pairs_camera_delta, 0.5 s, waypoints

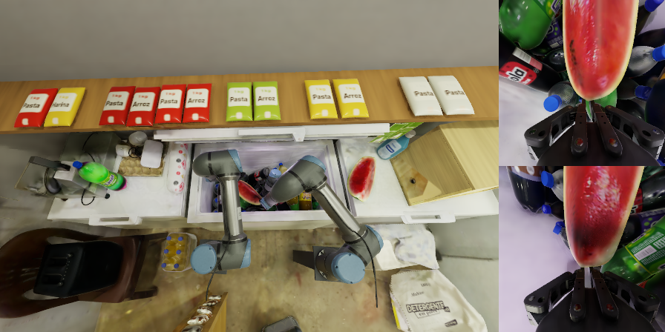R 98 291 1441, -25 79 56, 62 -31 72, 10. L -99 116 1582, 10 54 83, -73 61 -31, 9. Camera 1627, -2 -38 -92

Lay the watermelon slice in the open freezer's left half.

R: position x=-9 y=+5 z=+15 rotation rx=+0.0 ry=+0.1 rz=+0.0 grip=-1 | L: position x=-3 y=+12 z=+16 rotation rx=-1.1 ry=+0.0 rz=+0.0 grip=-1
